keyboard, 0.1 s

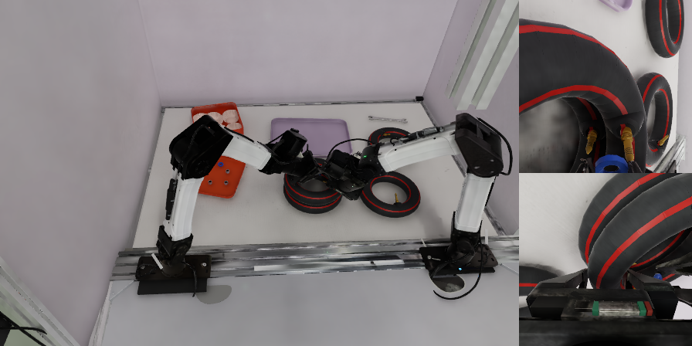R 249 868 806, -8 81 58, -86 -35 37, 43. L 187 843 846, 71 60 37, 65 -76 1, 19. Camera 939, 0 71 71, 100 0 0

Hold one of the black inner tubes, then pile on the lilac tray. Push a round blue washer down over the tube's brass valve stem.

R> x10 L> x4
